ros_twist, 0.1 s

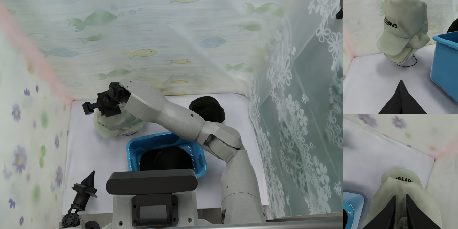R 515 233 313, -4 51 -86, 92 36 17, 16. L 290 299 155, 94 -33 -11, -33 -94 -1, 0. Camera 70 -33 1408, 36 -2 -93, -4 -100 0

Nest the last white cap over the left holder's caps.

right_twist: {linear: {x: 0.021, y: -0.013, z: -0.049}, angular: {x: -0.09, y: -0.08, z: -0.02}}
right_gripper: {position: 0.000}
left_twist: {linear: {x: 0.000, y: 0.000, z: 0.000}, angular: {x: 0.00, y: 0.00, z: 0.00}}
left_gripper: {position: 0.000}
